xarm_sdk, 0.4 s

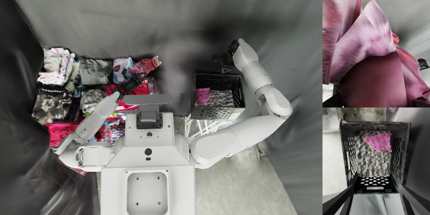R 630 -494 537, 6 11 -99, 100 -8 5, 68. L 545 50 583, 72 -68 -14, -21 -40 89, 56. Camera -185 -30 1525, 47 -2 -88, -4 -100 0
right.set_servo_cartesian([630.0, -494.1, 536.6, 177.2, -6.4, 85.5])
right.set_gripper_position(646)
left.set_servo_cartesian([544.8, 50.5, 582.8, 98.8, -25.3, 42.5])
left.set_gripper_position(529)

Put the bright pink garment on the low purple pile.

right.set_servo_cartesian([631.8, -494.5, 498.9, 177.8, -7.8, 76.3])
right.set_gripper_position(661)
left.set_servo_cartesian([522.7, 104.1, 573.9, 100.7, -26.6, 46.1])
left.set_gripper_position(154)
